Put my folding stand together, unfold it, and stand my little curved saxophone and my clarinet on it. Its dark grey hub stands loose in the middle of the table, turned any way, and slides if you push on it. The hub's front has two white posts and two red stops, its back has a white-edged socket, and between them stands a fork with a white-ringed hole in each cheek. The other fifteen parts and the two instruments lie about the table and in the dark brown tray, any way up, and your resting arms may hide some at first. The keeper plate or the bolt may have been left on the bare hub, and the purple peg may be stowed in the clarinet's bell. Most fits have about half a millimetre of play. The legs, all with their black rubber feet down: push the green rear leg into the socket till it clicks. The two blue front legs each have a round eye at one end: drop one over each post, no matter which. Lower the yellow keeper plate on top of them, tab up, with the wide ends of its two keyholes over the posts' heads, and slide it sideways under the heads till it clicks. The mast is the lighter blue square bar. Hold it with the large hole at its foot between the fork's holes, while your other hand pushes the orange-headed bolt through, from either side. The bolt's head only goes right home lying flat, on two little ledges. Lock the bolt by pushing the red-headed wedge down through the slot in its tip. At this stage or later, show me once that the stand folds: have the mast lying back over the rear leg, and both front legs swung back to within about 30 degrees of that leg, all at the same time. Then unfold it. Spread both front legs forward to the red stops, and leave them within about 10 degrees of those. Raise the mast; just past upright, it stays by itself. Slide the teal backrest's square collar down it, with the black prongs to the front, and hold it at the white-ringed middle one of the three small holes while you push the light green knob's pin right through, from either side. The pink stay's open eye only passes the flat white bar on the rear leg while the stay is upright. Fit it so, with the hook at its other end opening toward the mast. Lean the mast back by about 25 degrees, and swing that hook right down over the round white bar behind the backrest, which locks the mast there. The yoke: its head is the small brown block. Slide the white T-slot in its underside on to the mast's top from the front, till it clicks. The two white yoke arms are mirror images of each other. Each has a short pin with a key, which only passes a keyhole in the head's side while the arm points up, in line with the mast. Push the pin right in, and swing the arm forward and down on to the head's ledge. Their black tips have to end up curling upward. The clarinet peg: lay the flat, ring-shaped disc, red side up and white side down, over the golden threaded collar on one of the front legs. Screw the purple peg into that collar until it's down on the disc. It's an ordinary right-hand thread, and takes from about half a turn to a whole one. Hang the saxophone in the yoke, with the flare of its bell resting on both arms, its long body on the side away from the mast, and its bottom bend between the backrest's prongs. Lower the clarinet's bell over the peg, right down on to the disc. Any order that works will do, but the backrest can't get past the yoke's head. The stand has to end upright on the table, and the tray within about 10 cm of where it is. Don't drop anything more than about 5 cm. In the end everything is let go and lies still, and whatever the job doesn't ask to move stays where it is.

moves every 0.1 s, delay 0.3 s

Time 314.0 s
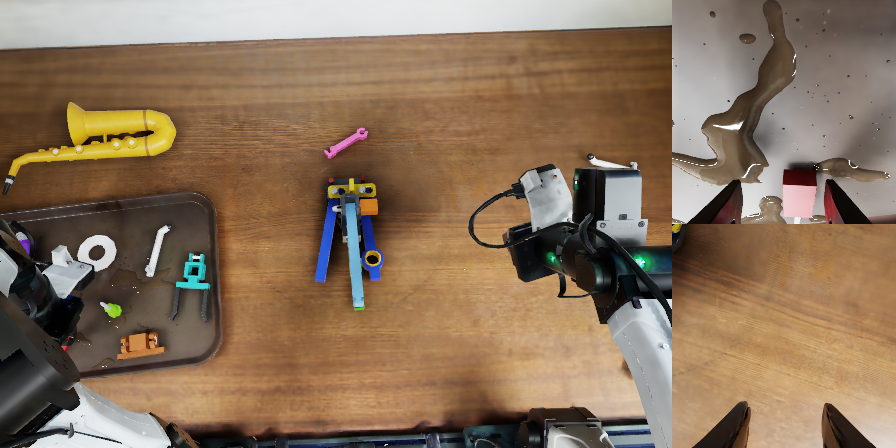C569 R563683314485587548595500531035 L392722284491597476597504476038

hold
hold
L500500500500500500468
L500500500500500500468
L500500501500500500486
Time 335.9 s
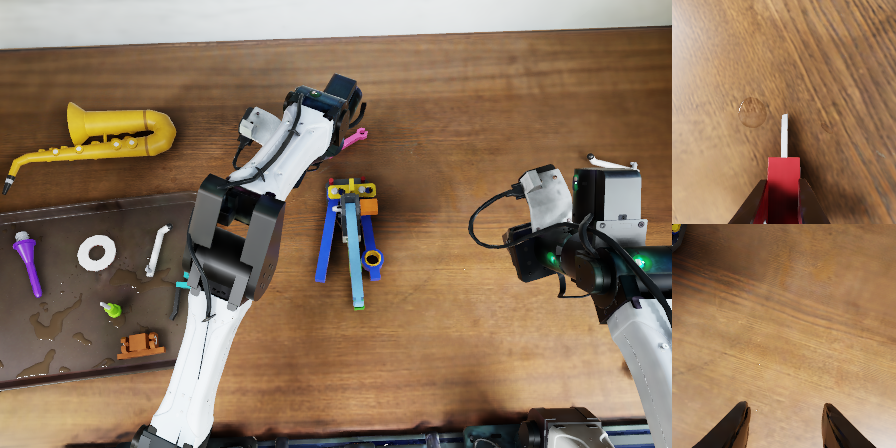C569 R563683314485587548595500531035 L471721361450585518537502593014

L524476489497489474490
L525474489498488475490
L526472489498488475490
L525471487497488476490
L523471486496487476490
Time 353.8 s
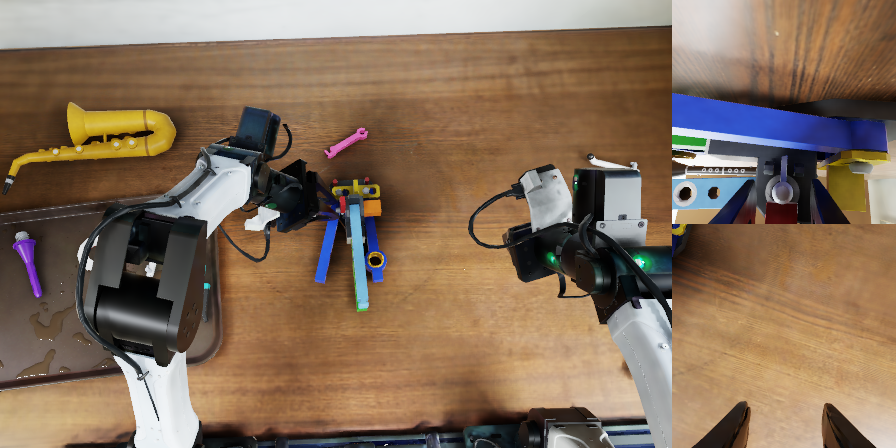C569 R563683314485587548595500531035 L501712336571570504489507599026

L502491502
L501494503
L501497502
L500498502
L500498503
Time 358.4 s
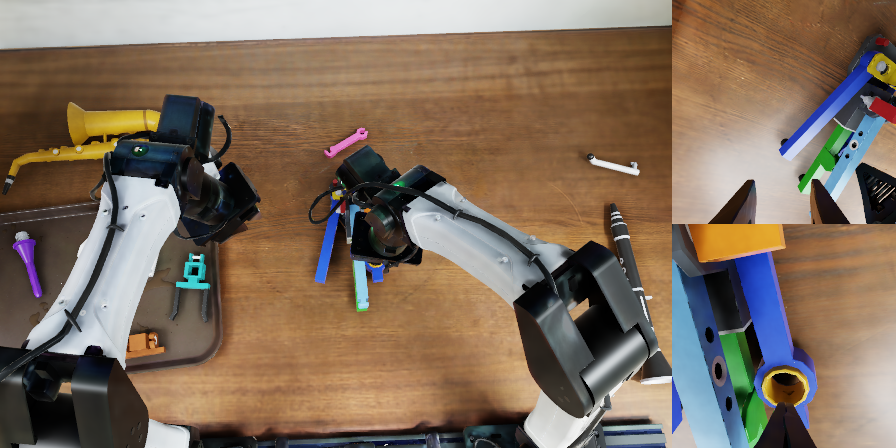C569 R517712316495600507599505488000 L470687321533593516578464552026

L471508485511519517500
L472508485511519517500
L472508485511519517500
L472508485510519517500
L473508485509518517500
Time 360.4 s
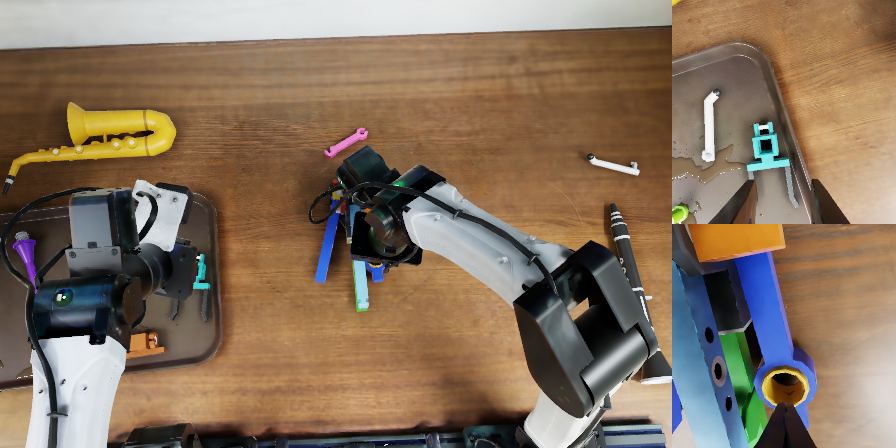C569 R517712316495600507599505488000 L449679308511586551598498481026

L497512498497500501500
L497507499
L498505500
L499504500
L499502500
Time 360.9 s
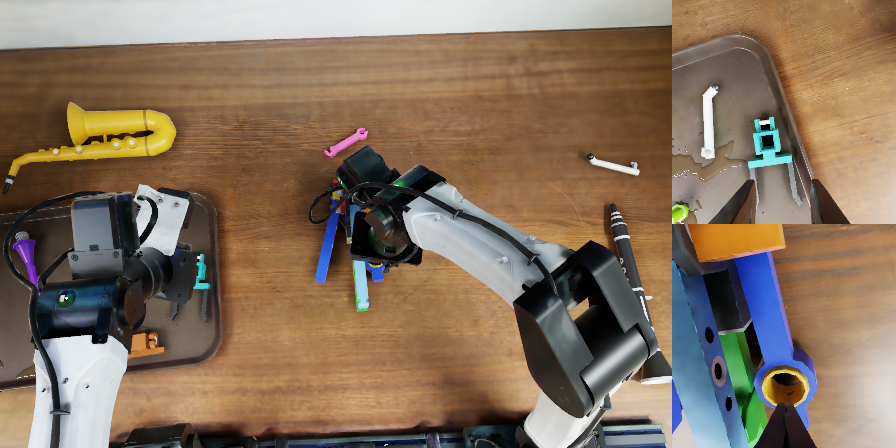C569 R517712316495600507599505488000 L448682307511586549598499480026

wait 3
R500505501
R500509501
R500514500
R500516499
R502518497
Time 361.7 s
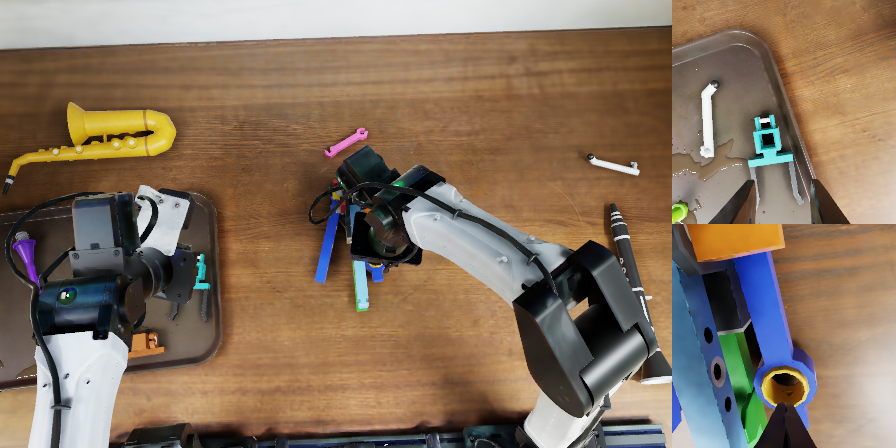C569 R517712316496600506599505488000 L448683307511587548598499480026

R504521494
R512519494498502498500
R519515495498504498500
R526513495498506498500
R530513496497507498500
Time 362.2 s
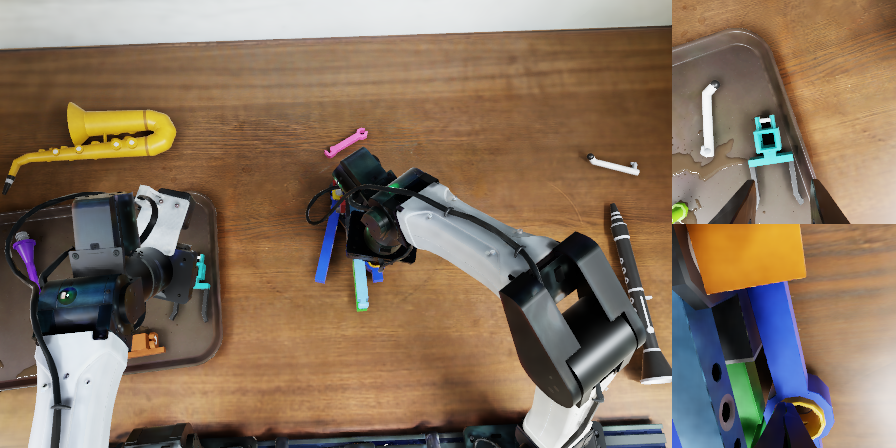C569 R515716318494599509599507488000 L448683307511587548598499480026

R529513496497507496500
R532513497497507495500
R532513497498507494500
R534513498498508494500
R531513497498506493500
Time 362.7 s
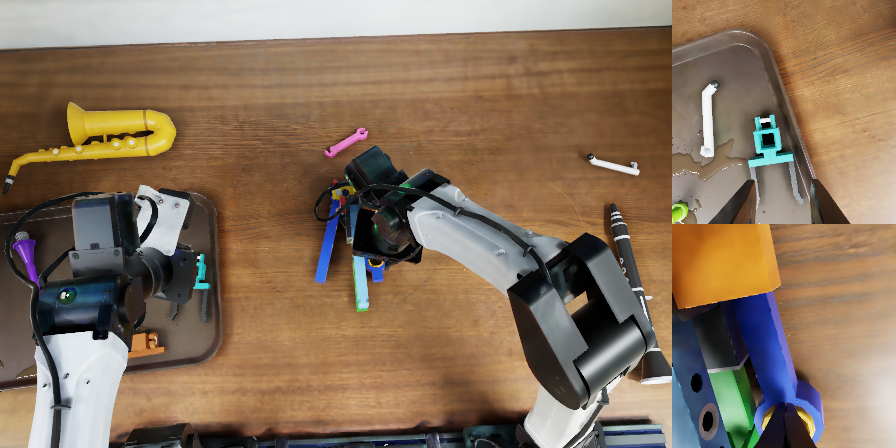C569 R517716319490599509598511485000 L448683307511587548598499480026

R530513497498506493500
R527511498499506494500
R522508499499505496500
R521507499499505497500
R519506500499505497500
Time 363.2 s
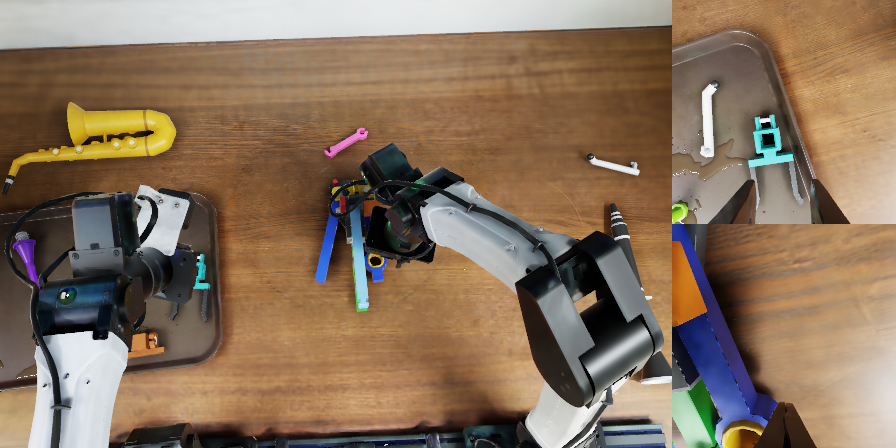C569 R523717320493599508597509479000 L448683307511587548598499480026

R516506498499504497500
R513506497499503497500
R512506496499502498500
R512506496499502498500
R512506496499502498500
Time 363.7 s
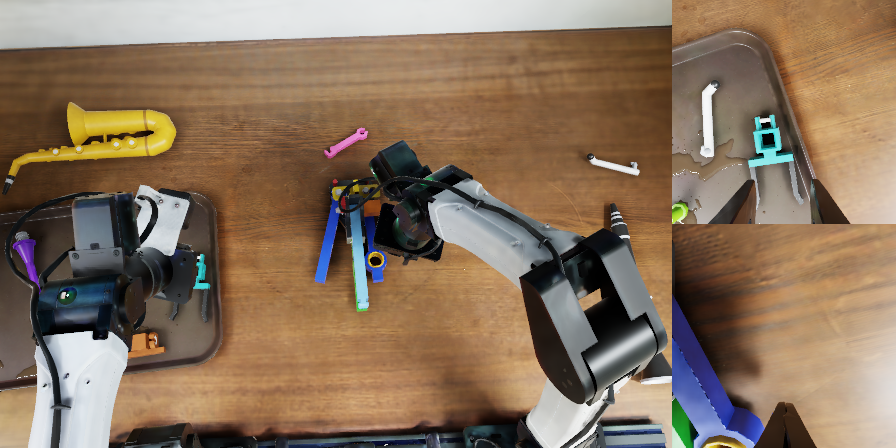C569 R526718321494599508597508476000 L448683307511587548598499480026

R511506496499502498500
R509503498
R505501500
R503499500
hold
hold
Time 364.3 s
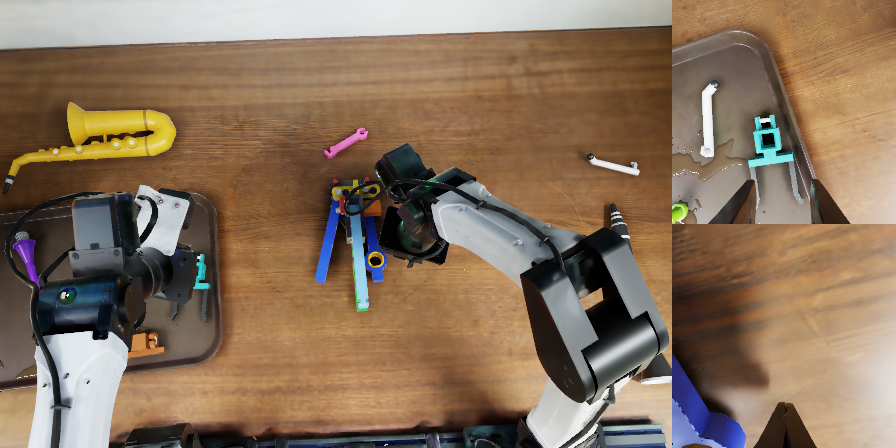C569 R528720320496600507596506474000 L448683307511587548598499480026

R500498501
R499498501
R499498501
R499498501
R499497501
R499498501
R499498501
R500490499
R501482498
R501475498
R500472500
R487475501501496501500
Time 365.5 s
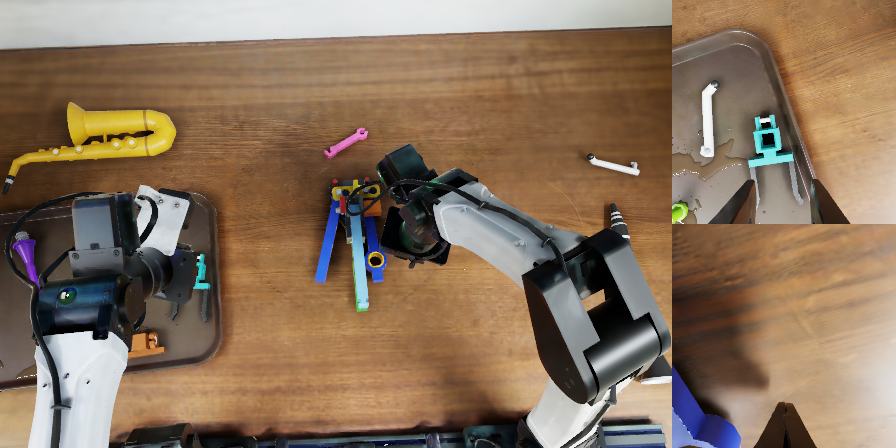C569 R529719320496600507596505474000 L448683307511587548598499480026

R477479500502493501500
R472484498502492501500
R475488496501493501500
R479493499501494501500
R482498500501495501500
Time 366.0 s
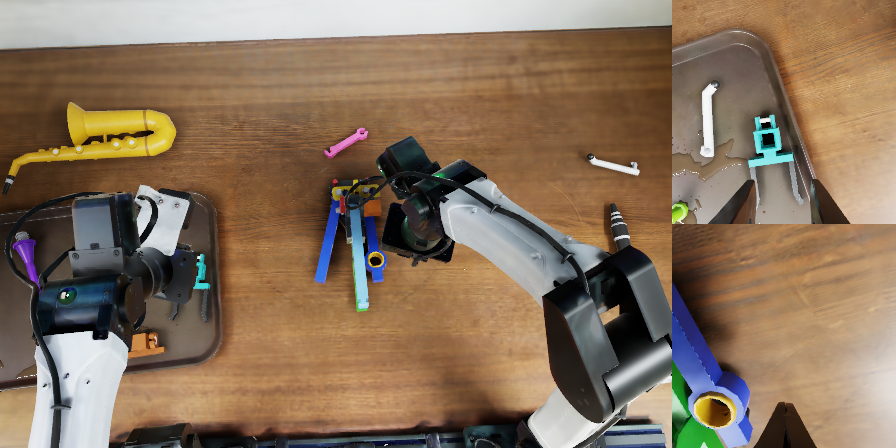C569 R528711318497600507597505476000 L448683307511587548598499480026

R482501499500495500500
R483503499500495500500
R484504500500496500500
R485507500499496500500
R484508501499496500500
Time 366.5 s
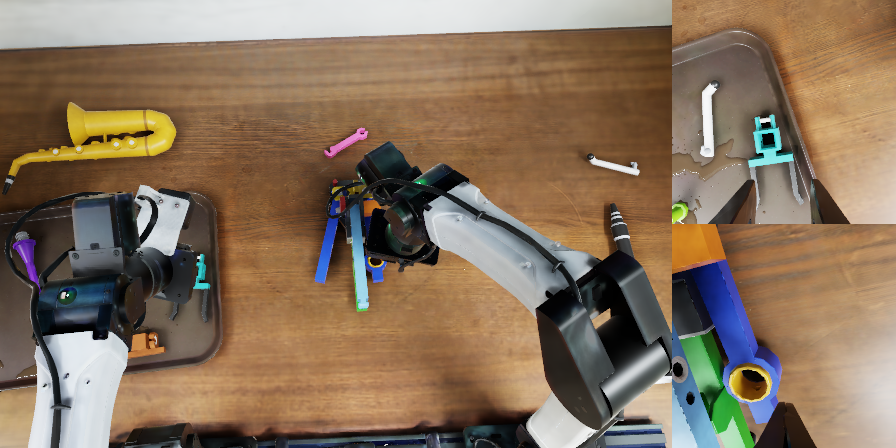C569 R522710316496600507598506483000 L448683307511587548598499480026

R485509501499496500500
R486507501499497500500
R489506502
R490506502
R490505502
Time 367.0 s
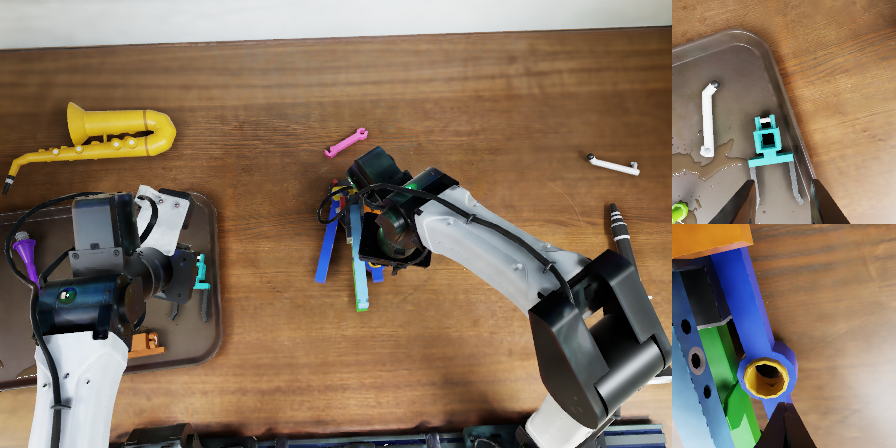C569 R520710315495600508599506486000 L448683307511587548598499480026

R490505502
R490505502
R493504501
R496502500
R497500500
R498500500
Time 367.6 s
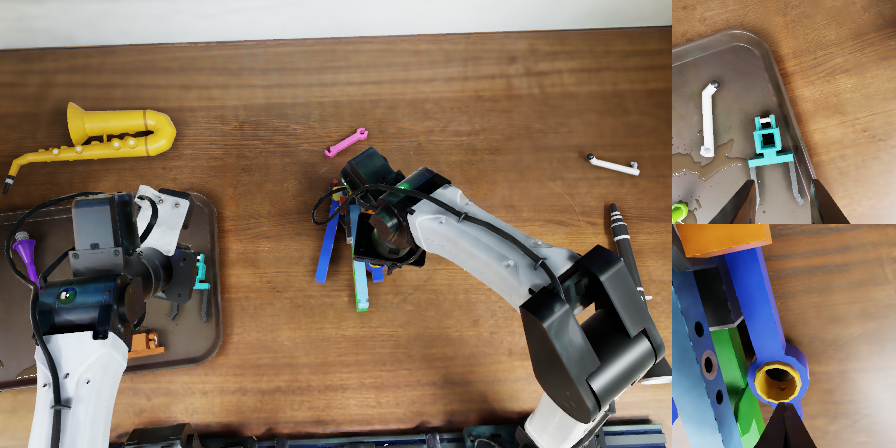C569 R518711316495600507599505487000 L448683307511587548598499480026

hold
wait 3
R500504500
R500508500
R500511500
R502514498
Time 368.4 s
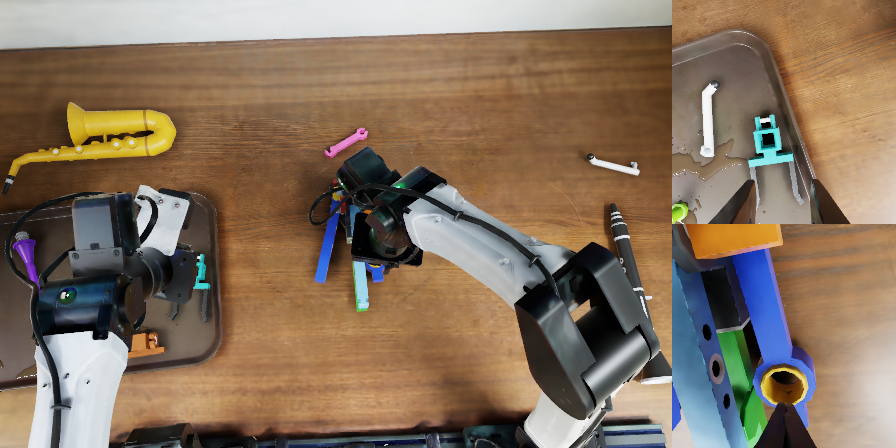C569 R517712316495600507599506488000 L448683307511587548598499480026

R503515496
R504515494
R506515492497500498500
R506516490497500498500
R507517490497500498500
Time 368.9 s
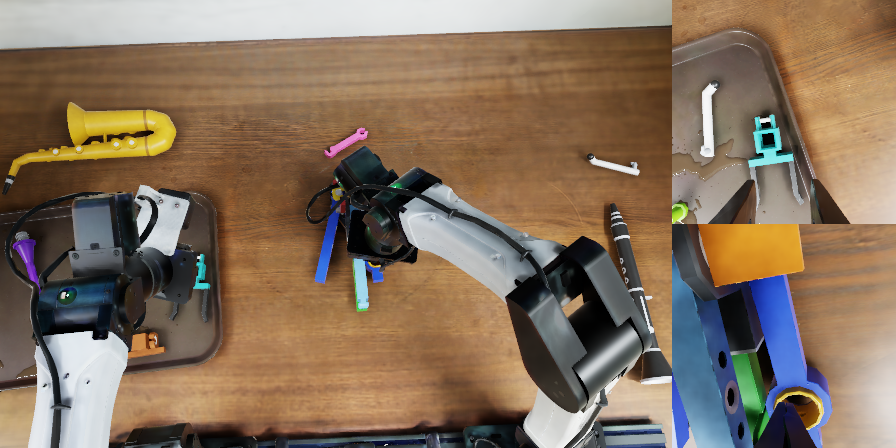C569 R515714318493599509599508488000 L448683307511587548598499480026

R507517490497500497500
R507514490497500497500
R507513489496500497500
R508514489496500497500
R508513489496500497500
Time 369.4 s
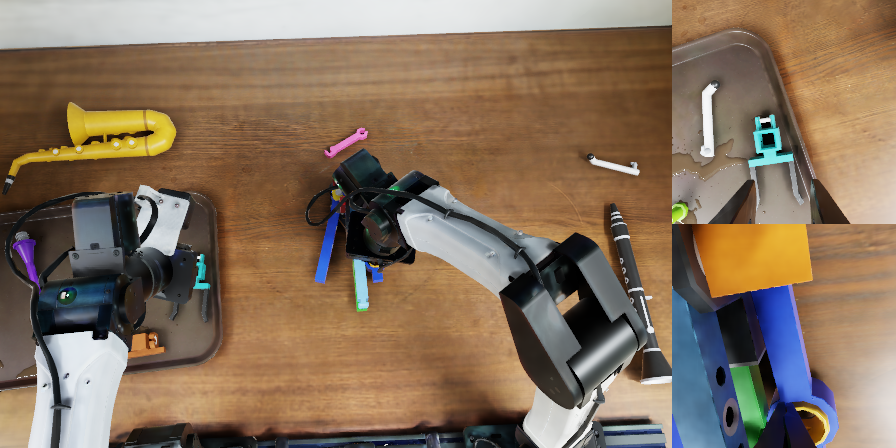C569 R514716319493599510599508488000 L448683307511587548598499480026

R508514489496500497500
R508514489496500497500
R508513489496500497500
R508513490496500497500
R508513490496500497500
R508513489496500497500
R508513489496500497500
R508513490496500497500
R508513490496500497500
R508510493497501498500
R508507496498501498500
R511510494497501498500
R513513491496502497500
R512513490496501497500
R512513490496501497500
R512513490496501497500
R512513490496501497500
R518513491496503497500
R523513493496505497500
R529513494496506497500
R533513496496507496500
R537513497496508494500
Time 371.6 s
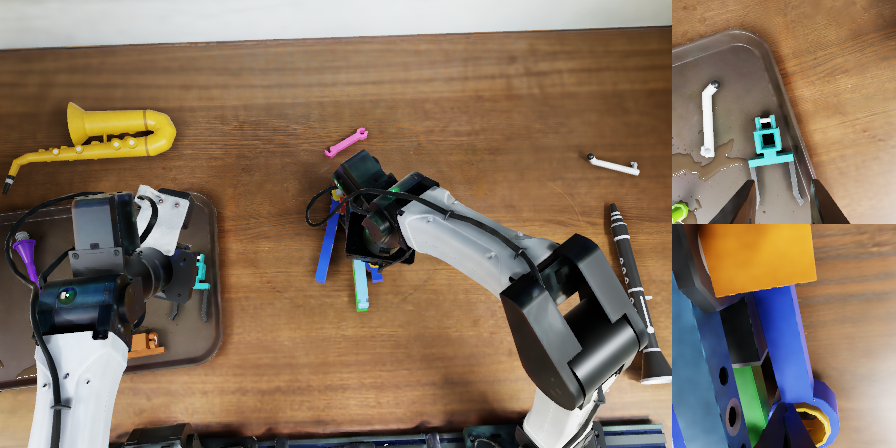C569 R514716319492599511599510488000 L448683307511587548598499480026

R539513499497509493500
R535513498497507492500
R535513499498507492500
R535513499498507491500
R534512500498507492500
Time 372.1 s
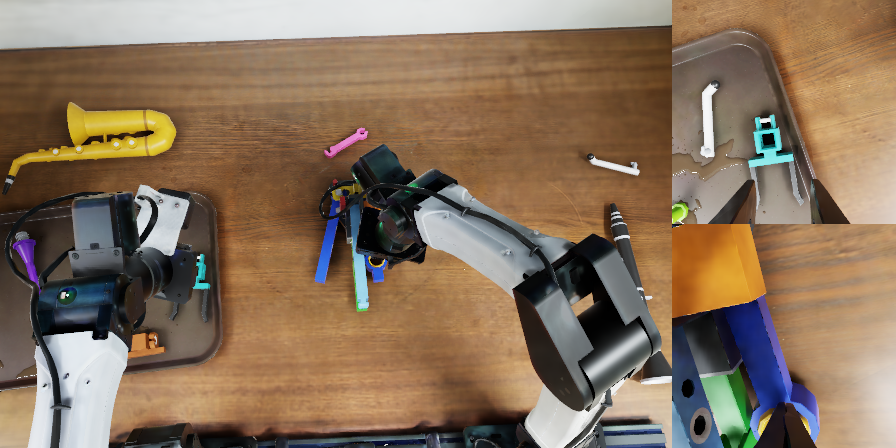C569 R518716320488599509597513482000 L448683307511587548598499480026

R522506501499505495500
R518503500499504496500
R518503500499504497500
R520504501499505497500
R520504501499505497500
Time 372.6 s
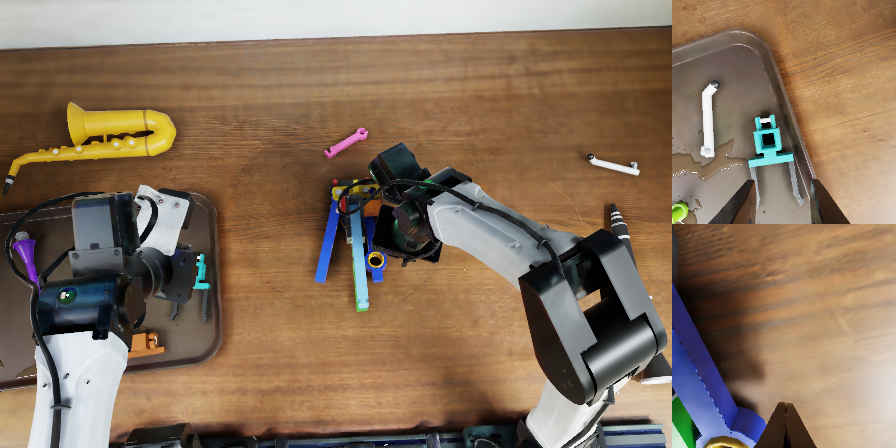C569 R525718321493599509597509476000 L448683307511587548598499480026

R517503500499504497500
R513503499499503497500
R512503498499502497500
R511503498499502497500
R511503498499502497500
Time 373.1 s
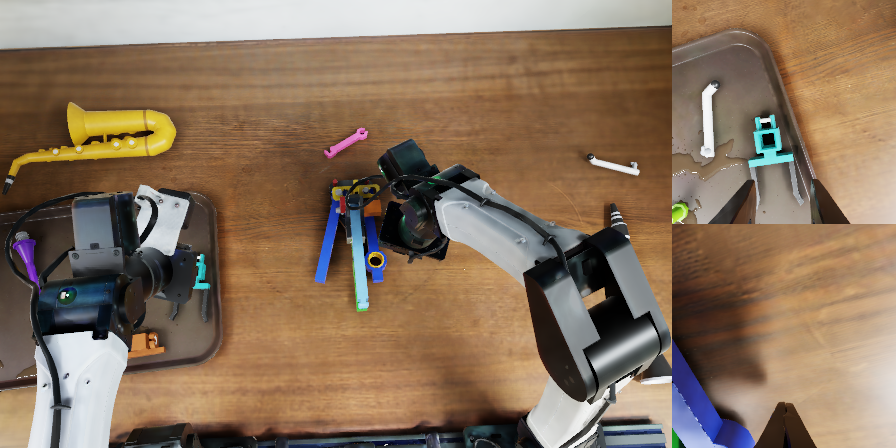C569 R528719322494599509596508473000 L448683307511587548598499480026

R511503498499502497500
R510503497499502497500
R507502497
R504500498
hold
hold
